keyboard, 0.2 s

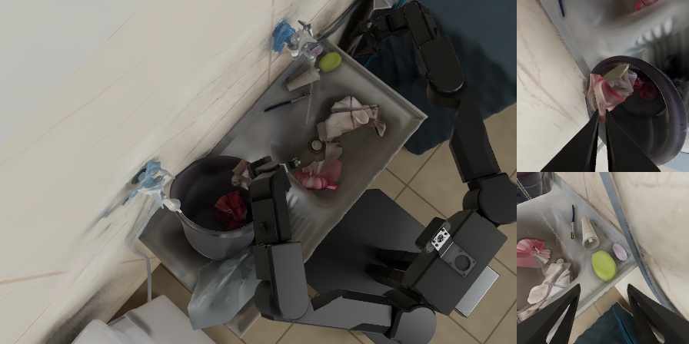R 328 1295 672, -71 69 -14, -20 0 98, 68. L -13 1149 193, -33 92 23, 36 35 -86, 9. Camera 1615, -1 99 17, 100 1 0

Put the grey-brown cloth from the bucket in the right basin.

L> d15 w9 i1 e1 l1 x9
